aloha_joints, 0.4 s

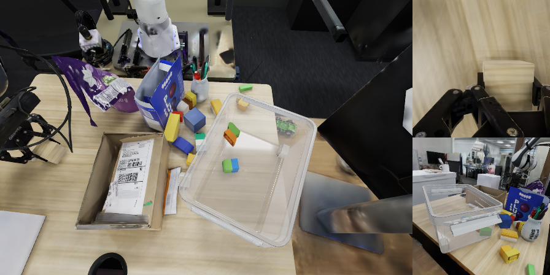R joints -28 26 -3 -115 23 136 62, 527 -263 31, 8 23 -97, 95 -32 0, 52. Camera 753 194 554, -46 1 -89, 1 100 1
[-0.485, 0.449, -0.047, -2.011, 0.401, 2.376, 1.078, 0.59]

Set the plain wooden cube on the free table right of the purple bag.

[-0.485, 0.442, -0.044, -2.016, 0.401, 2.376, 1.080, 0.13]
